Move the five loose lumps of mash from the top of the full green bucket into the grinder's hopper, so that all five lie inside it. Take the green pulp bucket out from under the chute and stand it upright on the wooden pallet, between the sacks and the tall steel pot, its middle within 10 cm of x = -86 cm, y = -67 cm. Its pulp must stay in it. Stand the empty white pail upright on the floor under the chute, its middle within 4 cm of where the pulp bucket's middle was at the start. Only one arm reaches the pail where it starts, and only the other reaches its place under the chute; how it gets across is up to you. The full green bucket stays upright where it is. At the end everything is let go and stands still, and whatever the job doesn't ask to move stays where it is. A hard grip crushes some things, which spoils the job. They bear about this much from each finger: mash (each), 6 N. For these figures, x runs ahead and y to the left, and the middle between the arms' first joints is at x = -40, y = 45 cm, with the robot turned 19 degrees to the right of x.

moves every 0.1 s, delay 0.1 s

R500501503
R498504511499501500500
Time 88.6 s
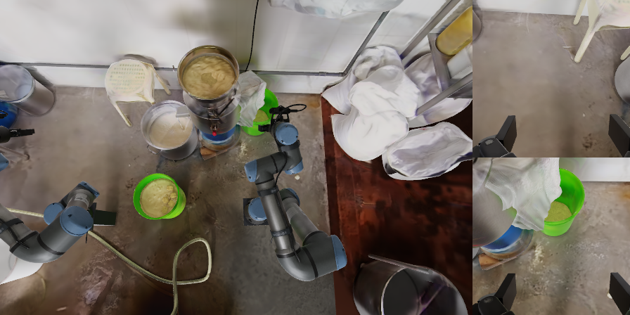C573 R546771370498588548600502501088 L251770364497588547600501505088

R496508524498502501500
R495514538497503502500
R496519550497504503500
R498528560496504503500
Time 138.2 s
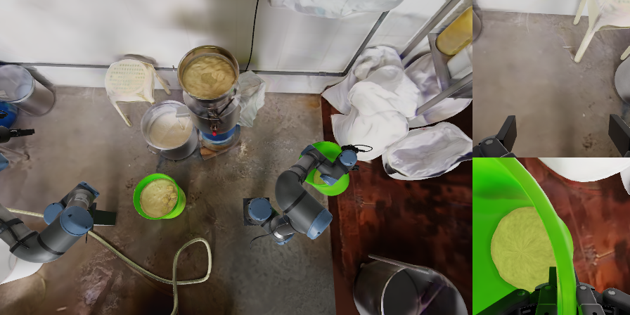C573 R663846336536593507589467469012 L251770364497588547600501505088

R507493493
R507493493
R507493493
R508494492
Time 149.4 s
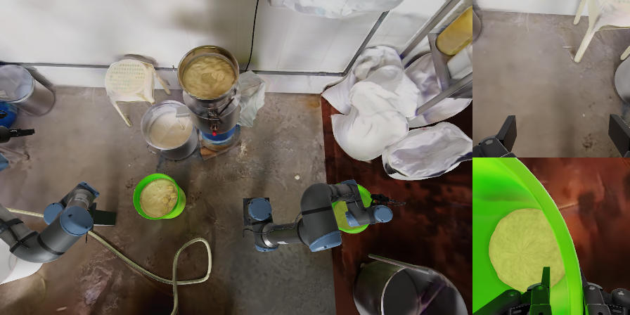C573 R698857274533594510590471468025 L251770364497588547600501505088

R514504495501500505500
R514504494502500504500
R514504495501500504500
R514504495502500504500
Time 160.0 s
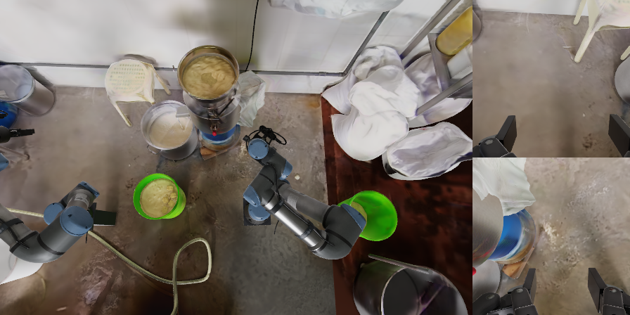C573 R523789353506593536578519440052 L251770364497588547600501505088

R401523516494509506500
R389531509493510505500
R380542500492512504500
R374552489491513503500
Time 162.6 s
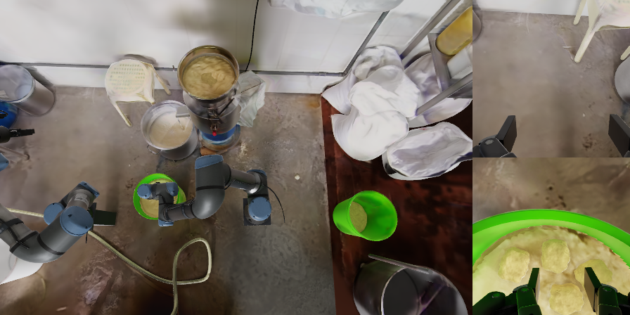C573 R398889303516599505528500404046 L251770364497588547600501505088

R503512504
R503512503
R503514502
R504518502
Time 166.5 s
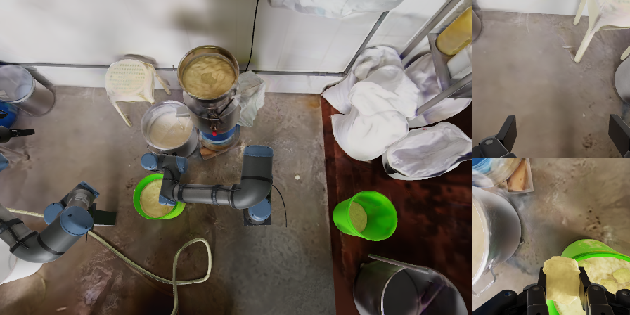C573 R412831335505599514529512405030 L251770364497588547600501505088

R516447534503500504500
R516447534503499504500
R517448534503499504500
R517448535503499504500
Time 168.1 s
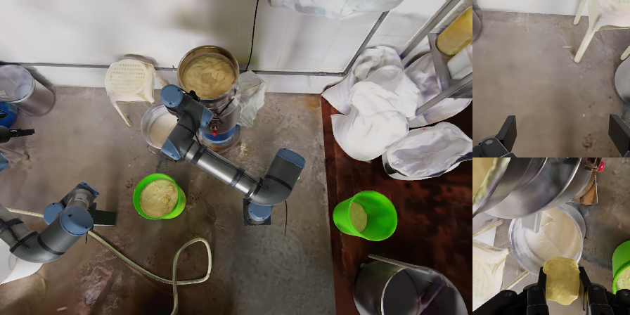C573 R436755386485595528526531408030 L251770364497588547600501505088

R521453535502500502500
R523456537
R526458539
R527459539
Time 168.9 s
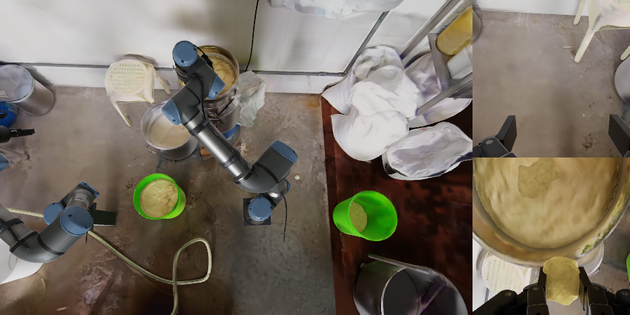C573 R448733406484594529525533409030 L251770364497588547600501505088

hold
R505507512
R519525542497500498500
R542549579494500496500
R564566601492500495500
R573567597493500496500
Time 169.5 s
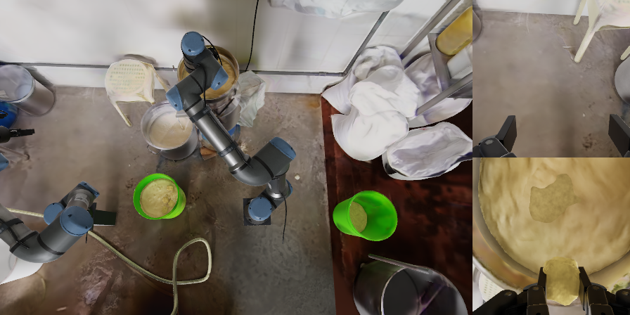C573 R461747429487596524526526407030 L251770364497588547600501505088

R558550568495500498500
R529524532
R508506508
hold
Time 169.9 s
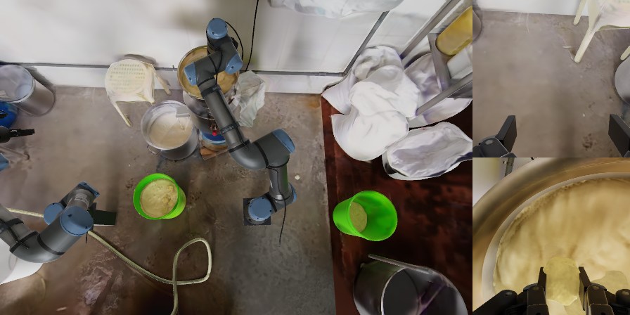C573 R475760446489597519527522406030 L251770364497588547600501505088

hold
hold
R500499500500500500518
R500499500500500500518
R500500500500500500518
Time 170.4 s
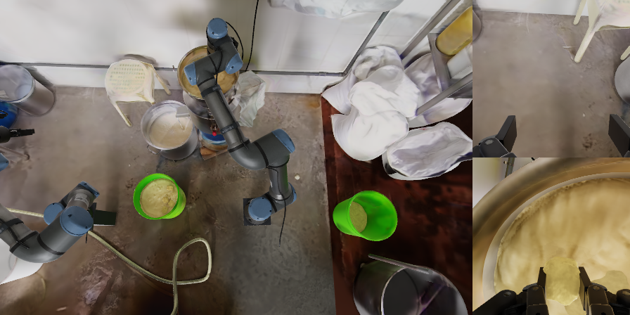C573 R475759446489597519527522406038 L251770364497588547600501505088

hold
hold
hold
hold
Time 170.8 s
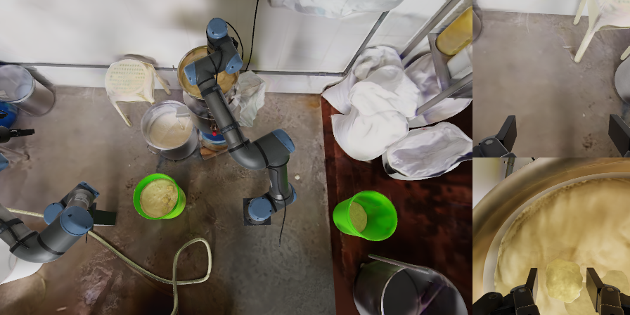C573 R475759446489597519527522406049 L251770364497588547600501505088

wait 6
R500495500
R500491500
R497470496500501501500
R493455491501502501500
R483448478503506504500
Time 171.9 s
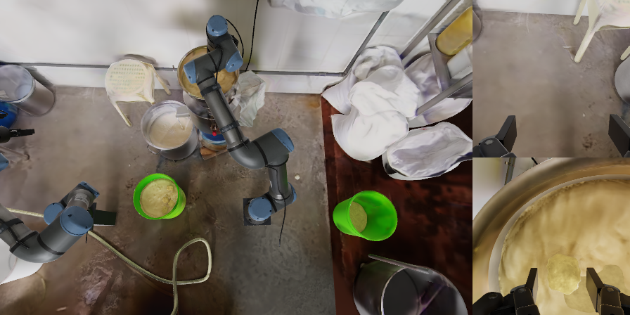C573 R475750444488597520526522406049 L251770364497588547600501505088

R475457468504510506500
R471461460504512508500
R472458459505512508500
R472459459505512507500
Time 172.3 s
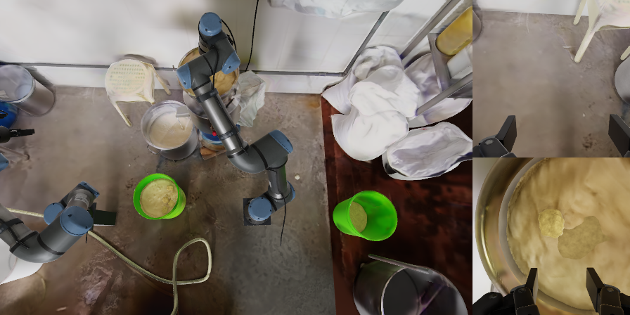C573 R465735432483595526511528405049 L251770364497588547600501505088

R472459459505512507500
R471459459504512507500
R472459459504511507500
R482473474503507505500
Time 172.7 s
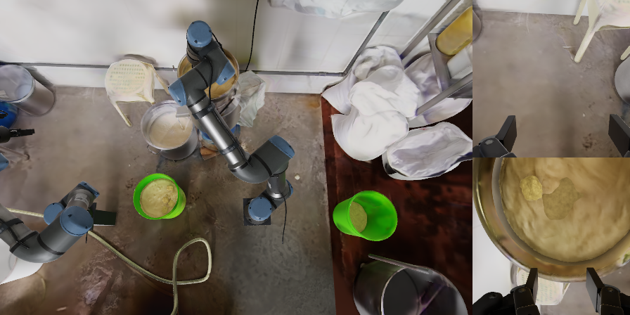C573 R455721417480592534494534406049 L251770364497588547600501505088

R493487489502503502500
hold
hold
hold
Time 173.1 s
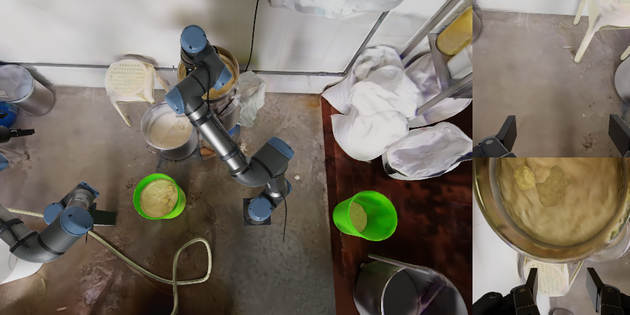C573 R453718414479591536491535407049 L251770364497588547600501505088

hold
R485512500498500500500
R449548497493499497500
R400601485487497493500
R419584486490497494500
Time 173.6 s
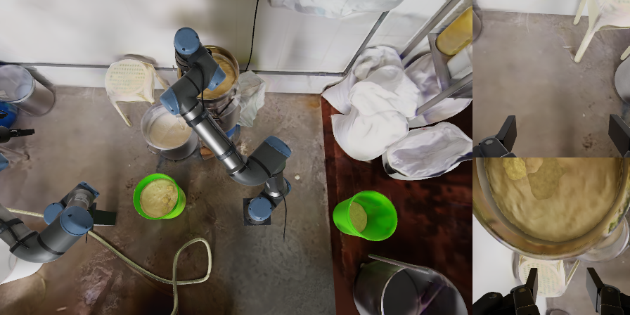C573 R443727414481593532493531405049 L251770364497588547600501505088

R401614466487497491500
R384653436485497485500
R397639439486497486500
R412652415488497483500
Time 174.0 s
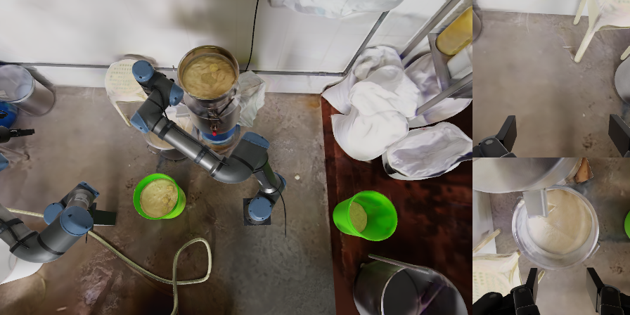C573 R404774398493599514500514401049 L251770364497588547600501505088

R455588447494498491500
R437656394491497481500
R472586439496499489500
R469647388494497480500
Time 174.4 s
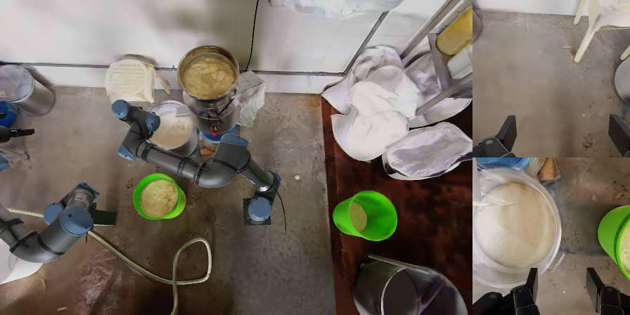C573 R380826365515599503505502400049 L251770364497588547600501505088

R490578439498499490500
R498629394498497482500
R517616403501498482500
R518602414500497484500
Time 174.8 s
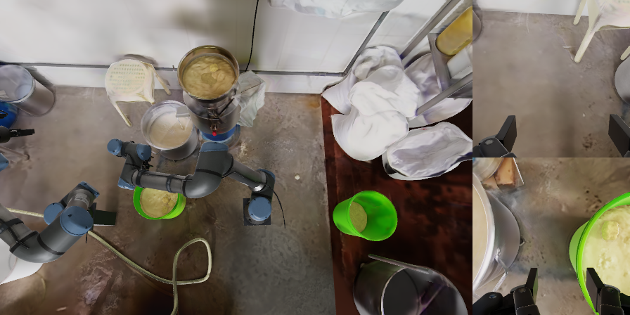C573 R379857340529596502507500400049 L251770364497588547600501505088

R522569441501498488500
R517542464501499493500
R515535469502499494500
R505509492
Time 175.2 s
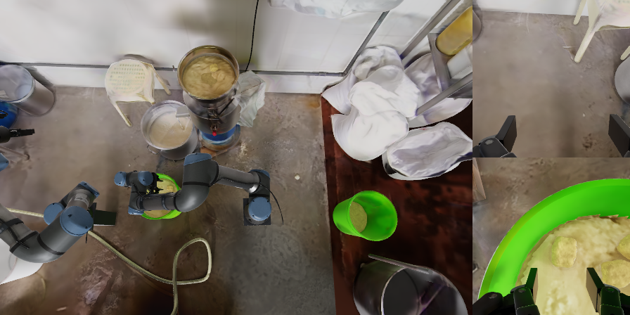C573 R386884317543590504510500400049 L251770364497588547600501505088

hold
hold
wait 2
R503505501
R505510501
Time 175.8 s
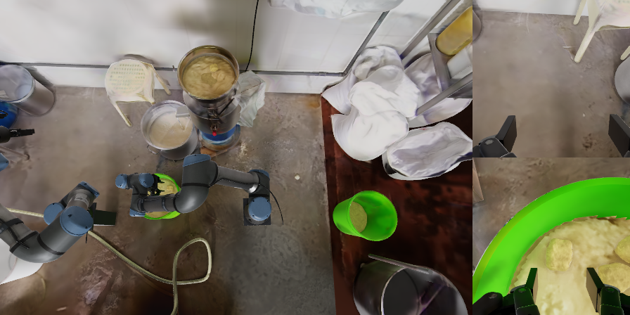C573 R387885316544590505510500400049 L251770364497588547600501505088

R507514501
R508516501
R508516501
R508516501
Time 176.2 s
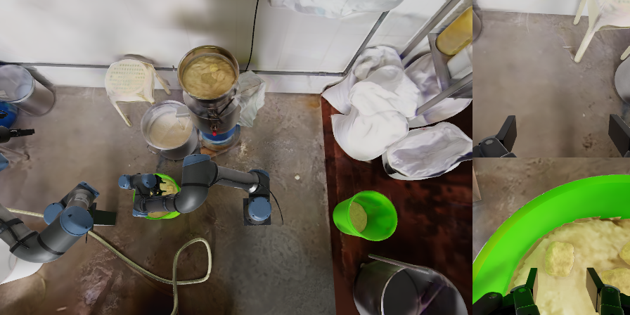C573 R389890316543590505510500400049 L251770364497588547600501505088

R508516501
R509517501
R508517502
R508516502
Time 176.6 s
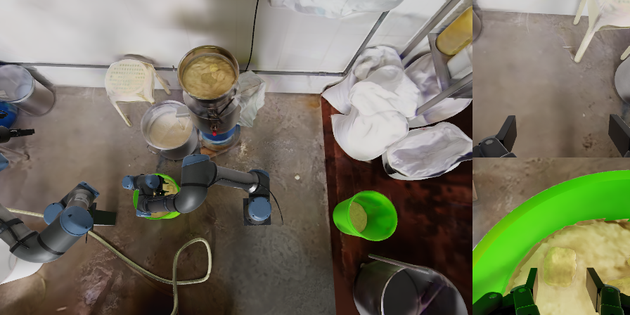C573 R391895316543590505510501400049 L251770364497588547600501505088

R507513502
R506511501
R504507501500500499483
R502505500500500499483
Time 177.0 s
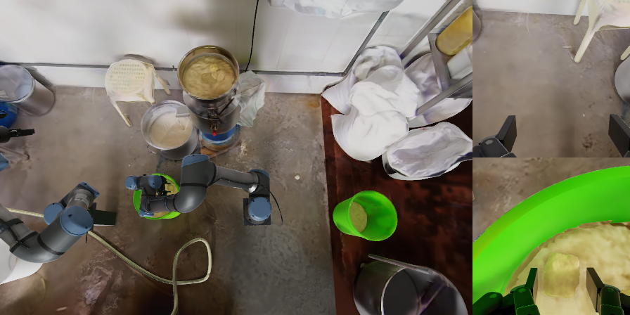C573 R393899317543590505510500400049 L251770364497588547600501505088

R501502500500500499484
hold
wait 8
R497492500
R494484500
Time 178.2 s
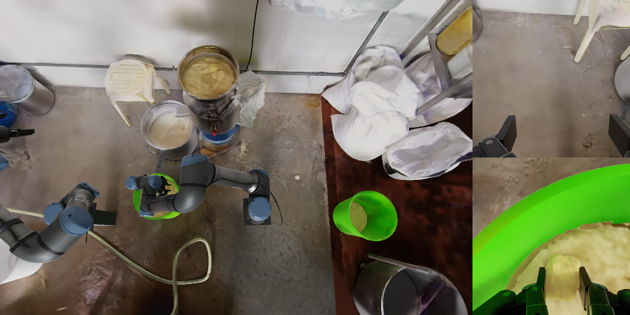C573 R394899317544590505510500400032 L251770364497588547600501505088

R484465499
R476451498
R474440500
R478440502500500502500
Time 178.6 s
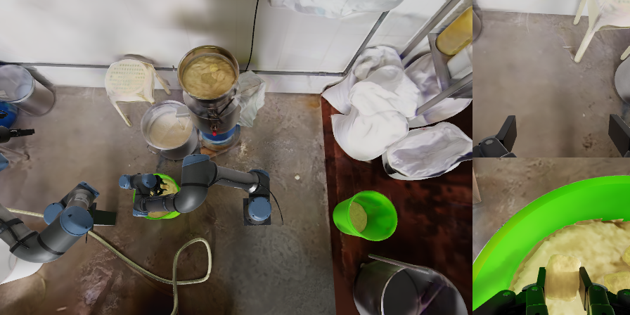C573 R388887316545589505510500400032 L251770364497588547600501505088

R494441513501500504500
R509444523502499506500
R521446530503499507500
R522448530503499508500
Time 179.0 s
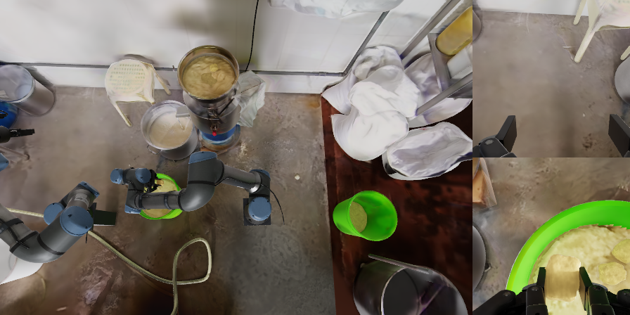C573 R387867321540591506510502401032 L251770364497588547600501505088

R522448530503500508500
R523448531503499507500
R523448531503499507500
R523449531503499507500
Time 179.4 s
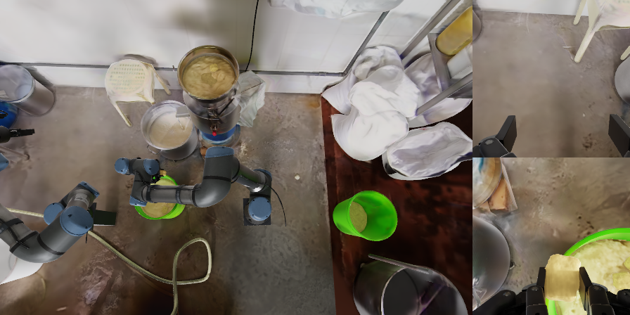C573 R394849332532594510511507401032 L251770364497588547600501505088

R523448531502499507500
R523448531503499507500
R524448531503499507500
R523448530503500507500
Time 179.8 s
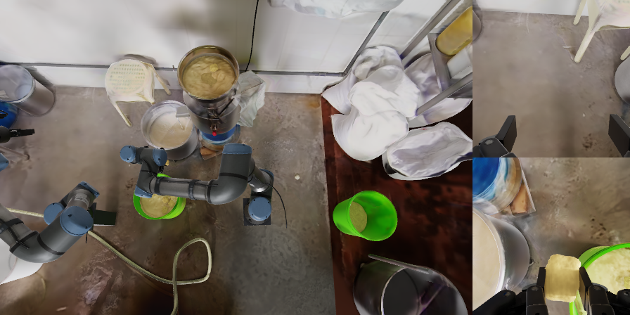C573 R402830343523596514511511401032 L251770364497588547600501505088

R523448530502499507500
R523448530503499507500
R523448531503499507500
R523448531503499507500
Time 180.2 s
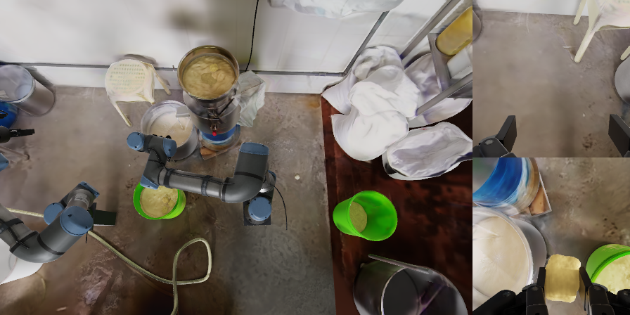C573 R411812354515597517511515402032 L251770364497588547600501505088

R523448531503499507500
R523447530503499508500
R522447530503500508500
R523447530503499507500
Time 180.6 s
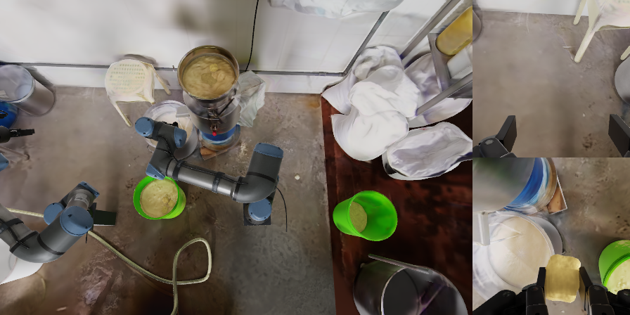C573 R420792367505598521510520403032 L251770364497588547600501505088

R523448530503499507500
R523448530503499507500
R523448530503500508500
R523447530503499507500
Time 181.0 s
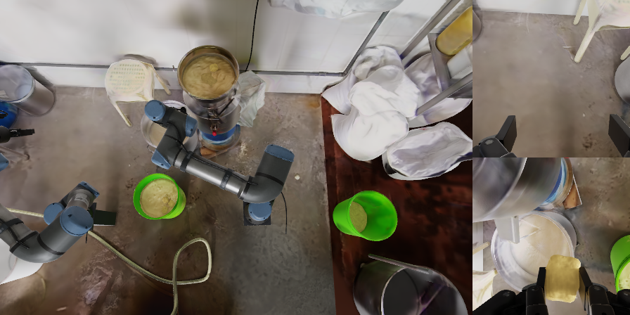C573 R426776376497597524509524403032 L251770364497588547600501505088

R524447530503499507500
R523448530503499507500
R523448530503499507500
R523448530503499507500
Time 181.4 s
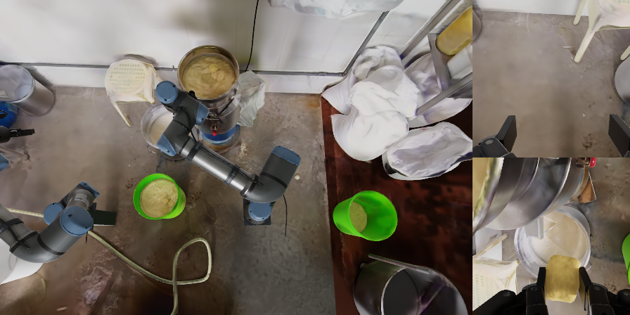C573 R436755389488595528508529405032 L251770364497588547600501505088

R524452533502499505500
R526456536501500503500
R527458539
R528459539
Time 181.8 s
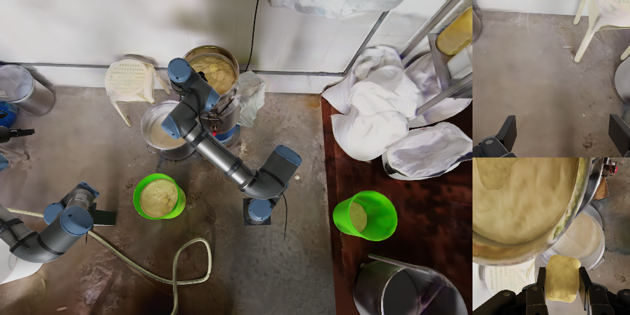C573 R443740400483594529507531405032 L251770364497588547600501505088

R518474525
R508490511
hold
hold
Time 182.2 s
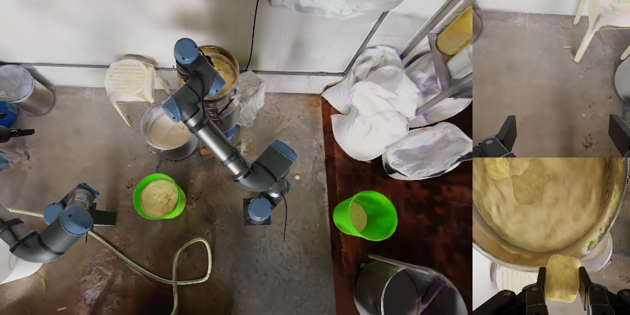C573 R449732408483594529507531405032 L251770364497588547600501505088

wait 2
R518515515498500499500
R560550547494500496500
R603582572490500494500
R579564552493500495500
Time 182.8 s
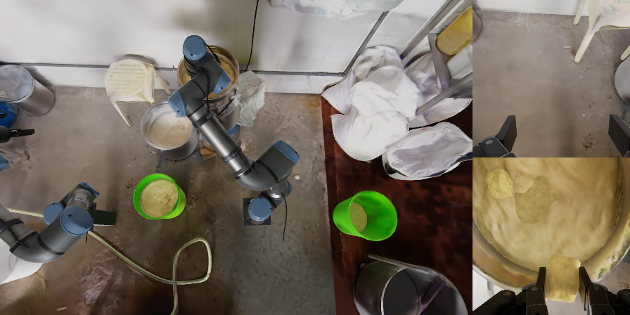C573 R467746421487596524508525403032 L251770364497588547600501505088

R558544532495500498500
R521516510
R519512509
hold
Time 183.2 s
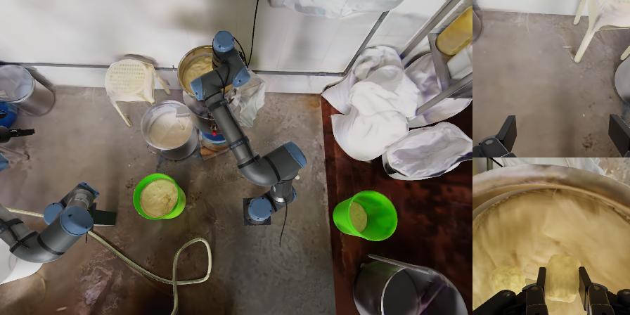C573 R481757429488597520508521403032 L251770364497588547600501505088

hold
hold
R500501500500500500517
R500501500500500500517
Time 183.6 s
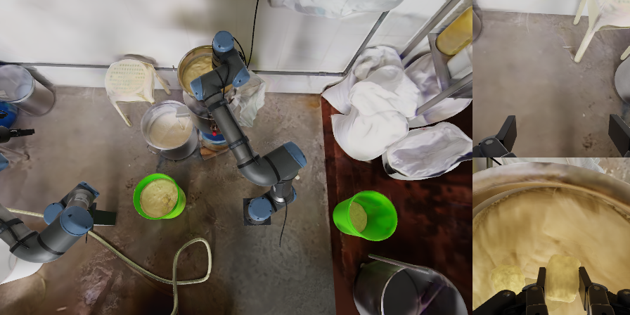C573 R481757429488597520508521403032 L251770364497588547600501505088

R500500500500500500516
hold
hold
hold
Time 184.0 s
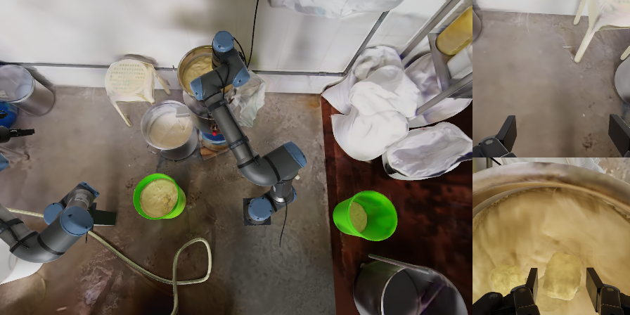C573 R481757429488597519508520402049 L251770364497588547600501505088

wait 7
R500496500
R500492500
R498475498
R496461497500499500500
R484455488503496500500
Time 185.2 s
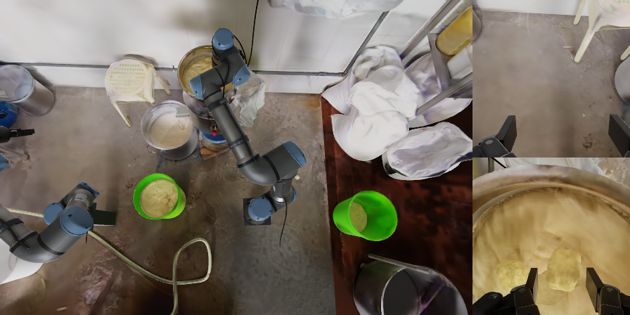C573 R480749429488597520509521403049 L251770364497588547600501505088

R475463481506492500500
R467468474508490500500
R468466474508490501500
R468466473507491501500
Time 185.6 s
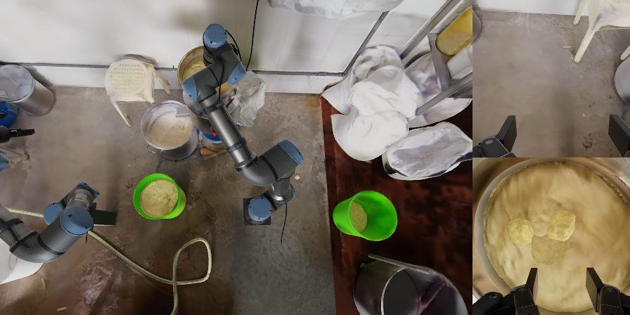C573 R472738422486596525517528405049 L251770364497588547600501505088

R468465474507491501500
R468466473507490500500
R468466474508490500500
R480478482505494500500
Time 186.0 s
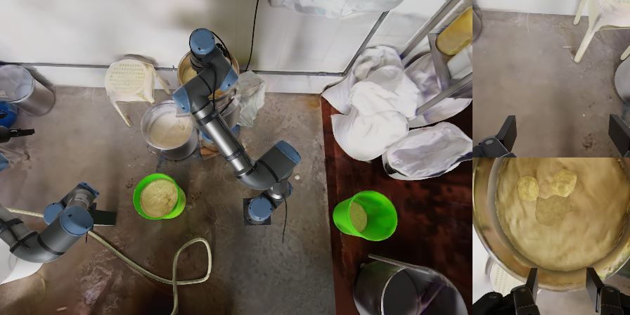C573 R459724412481593533529537412049 L251770364497588547600501505088

R492490492502498501500
hold
hold
hold
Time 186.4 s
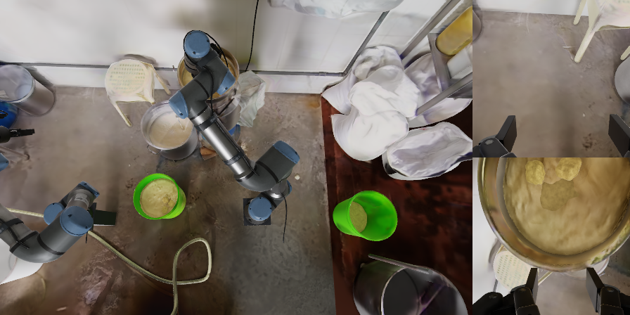C573 R456722410480592534530539413049 L251770364497588547600501505088

hold
R491507499500498500500
R465527498497495500500
R428557493494490500500
R392590481490486499500
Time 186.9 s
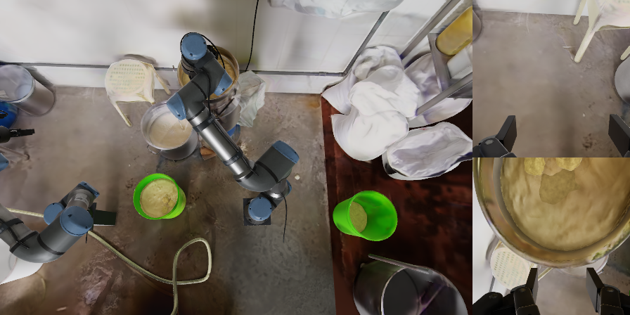C573 R449727409479592532534537414049 L251770364497588547600501505088

R421569483492490499500
R410587468490488499500
R396613446488485499500
R408603450490486498500
